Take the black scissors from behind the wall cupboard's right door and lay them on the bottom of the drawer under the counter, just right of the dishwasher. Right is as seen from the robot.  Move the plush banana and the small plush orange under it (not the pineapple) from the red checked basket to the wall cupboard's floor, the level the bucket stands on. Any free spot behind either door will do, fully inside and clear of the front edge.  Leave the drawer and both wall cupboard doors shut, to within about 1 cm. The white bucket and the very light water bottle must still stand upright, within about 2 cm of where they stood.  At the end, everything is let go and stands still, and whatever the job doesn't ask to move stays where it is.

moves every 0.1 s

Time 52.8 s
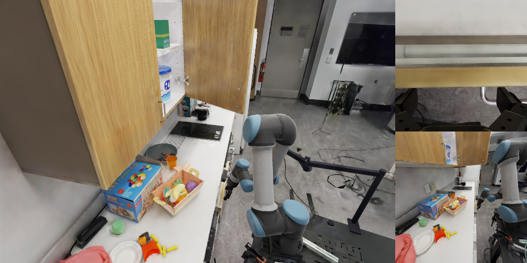C530 R545763493470595507524500597085

R485501503501500506500
R484501503502500506500
R481501504502500507500
R481501504502499507500
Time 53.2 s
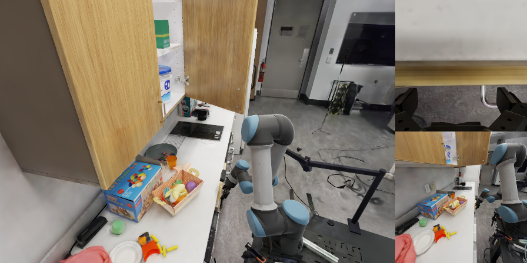C530 R539763494463592509524500597085

R482501504501500507500
R482501504501500507500
R486500503501500505500
R491500501501499503500
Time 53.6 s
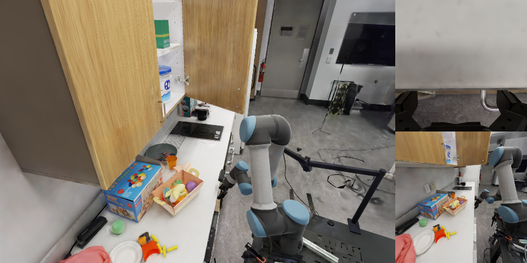C530 R534763495457589511524500597085

R497500500
R506487496
R515473492
R521453487498500494500
